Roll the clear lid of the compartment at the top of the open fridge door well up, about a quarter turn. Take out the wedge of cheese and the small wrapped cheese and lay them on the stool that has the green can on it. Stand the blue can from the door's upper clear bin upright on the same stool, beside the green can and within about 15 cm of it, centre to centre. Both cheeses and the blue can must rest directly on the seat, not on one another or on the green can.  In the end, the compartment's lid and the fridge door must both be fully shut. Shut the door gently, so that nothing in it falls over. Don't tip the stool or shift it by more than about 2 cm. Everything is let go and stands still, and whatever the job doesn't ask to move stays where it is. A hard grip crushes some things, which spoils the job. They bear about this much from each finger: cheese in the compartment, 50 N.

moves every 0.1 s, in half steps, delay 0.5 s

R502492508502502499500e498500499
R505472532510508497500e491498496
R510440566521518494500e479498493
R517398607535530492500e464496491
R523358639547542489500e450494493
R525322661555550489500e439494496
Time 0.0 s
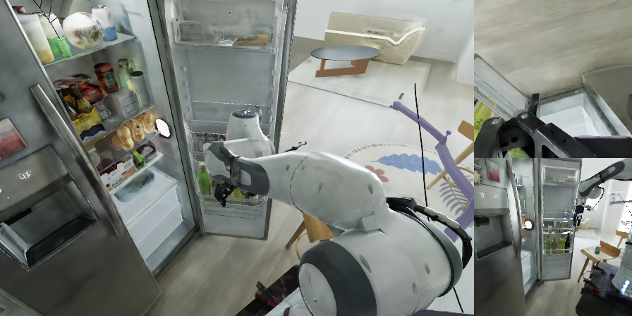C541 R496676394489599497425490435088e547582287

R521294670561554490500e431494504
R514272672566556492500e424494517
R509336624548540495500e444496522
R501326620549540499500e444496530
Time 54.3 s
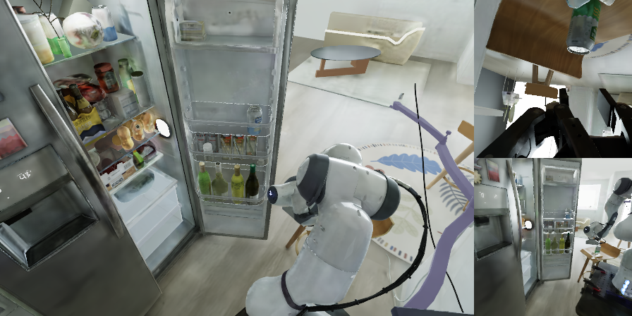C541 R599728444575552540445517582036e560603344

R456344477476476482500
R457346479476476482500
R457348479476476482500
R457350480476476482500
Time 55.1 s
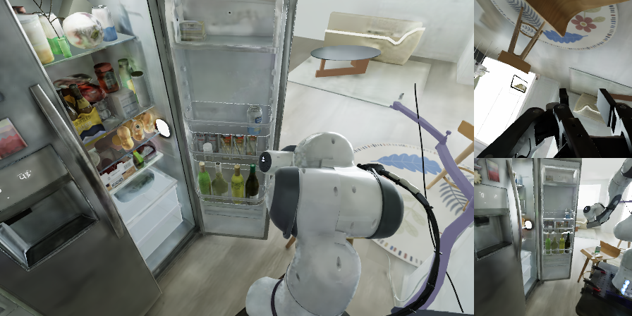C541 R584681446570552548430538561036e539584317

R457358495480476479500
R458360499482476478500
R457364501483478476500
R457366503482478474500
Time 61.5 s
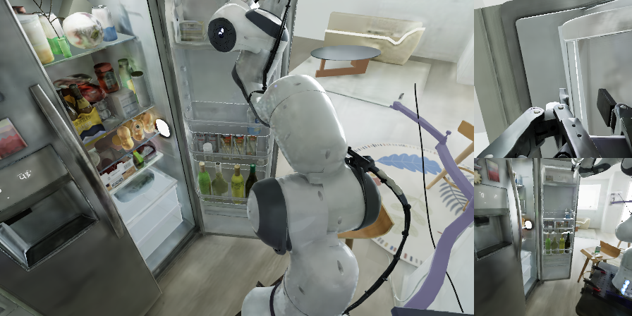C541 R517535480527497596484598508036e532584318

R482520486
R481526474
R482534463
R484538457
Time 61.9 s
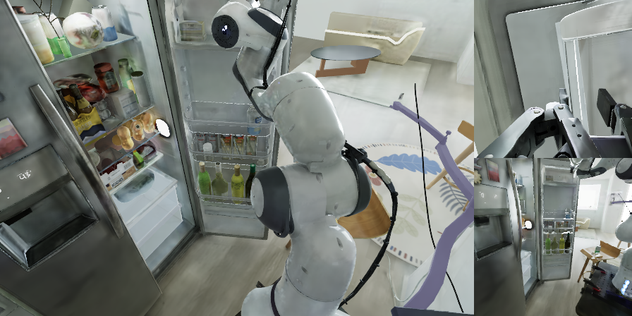C541 R518537488527497596484598507036e534587326

R488544456
R490548455
R492550456
R495550458
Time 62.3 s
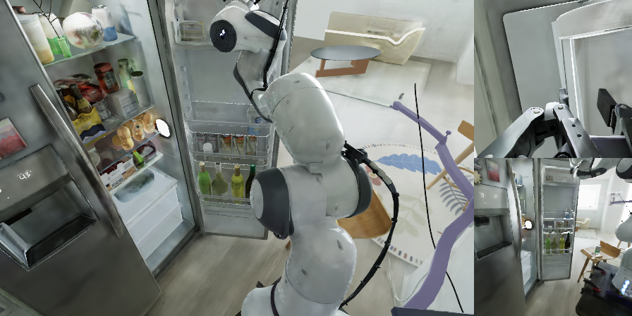C541 R517538486527496596484598509036e533586324

R496552464
R497552468
R500554475
R499554482
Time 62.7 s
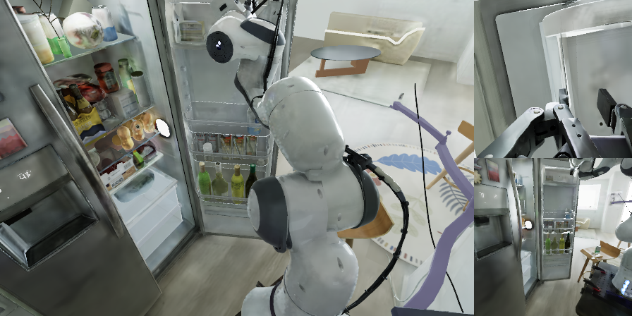C541 R515543481527496596484598508036e532583317

R499550488
R497546490
R497546490
R494544487
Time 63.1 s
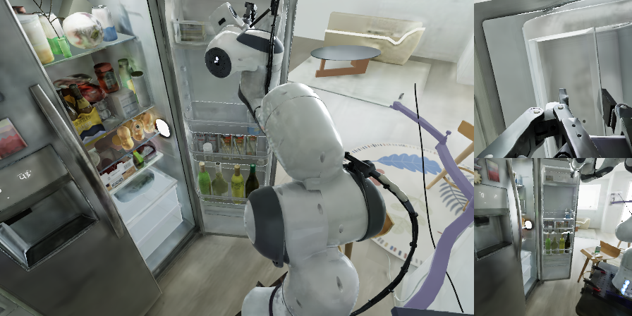C541 R514550477528496596485598508036e530582310

R493542473
R491540459
R490538447504496499508
R489538443504496499508
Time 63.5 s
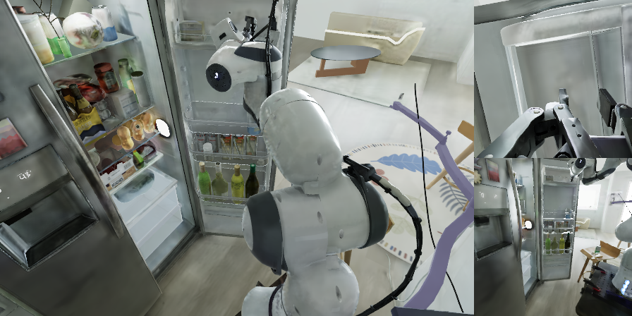C541 R514559475528497596485598508036e529581307

R491532451502496499505
R493530458502496499522
R493526467502496499522
R493524473500496500522
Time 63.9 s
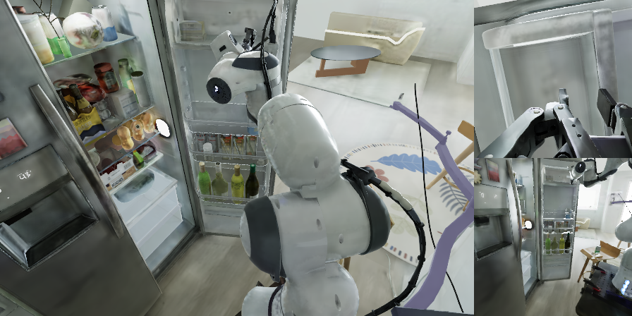C541 R514565473528496596485598508037e528581304

R494520479500496500515
R493516481500496500527
R491514484502494501521
R490514486502494501518
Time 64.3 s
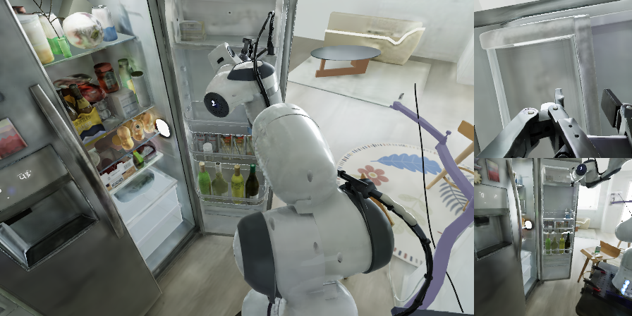C541 R513570467528495596485598509048e526581297

R490514486502494499508
R489512489
R489508491
R488502495
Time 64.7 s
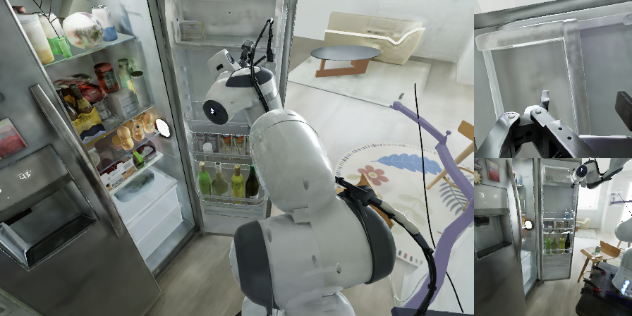C541 R512573464528496596485599509075e525581294

R489500497
R489498499
R489498499
R490498501
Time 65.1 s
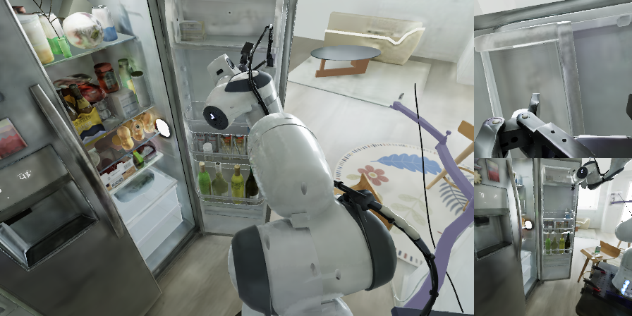C541 R512575462528496596485598509088e524581292

R490500501
R492500500
R496498501
hold
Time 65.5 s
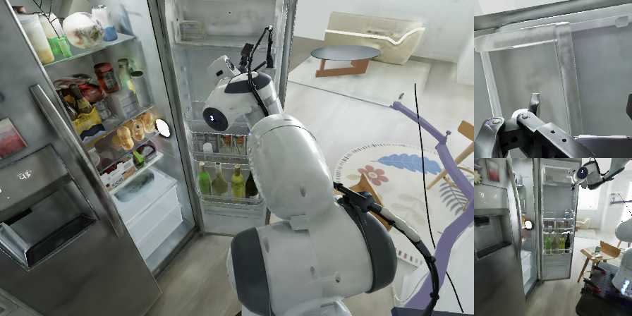C541 R512576461528495596485599509088e524581291

hold
hold
hold
hold
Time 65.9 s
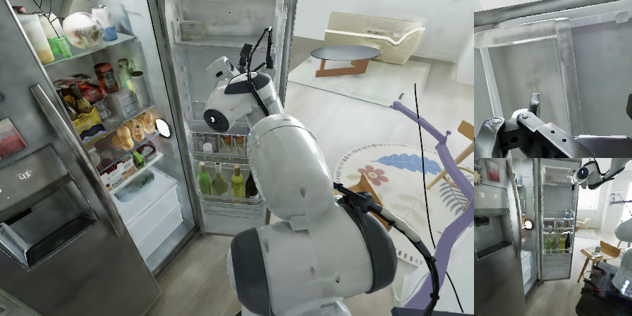C541 R511576461526495596485598509088e524581291

hold
hold
R501500504501502504500e501500504
R501500510502504514500e501500510
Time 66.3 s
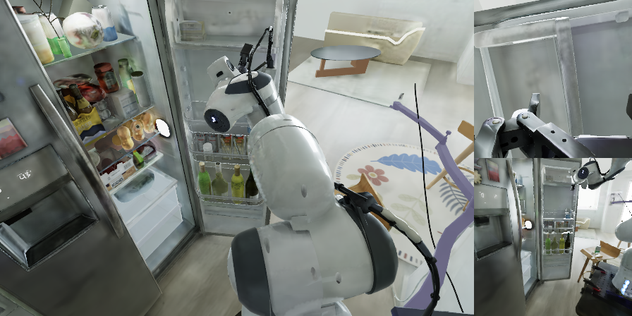C541 R511576461526495596485598509088e524581291

R502504516502508531500e503500518
R505510526502514547500e504498530
R506522536503520564500e505498542
R505538542503524578500e506500552
R504558546499530589500e509500562
R504578545495534597500e510502568
R501598541490538602500e511504572
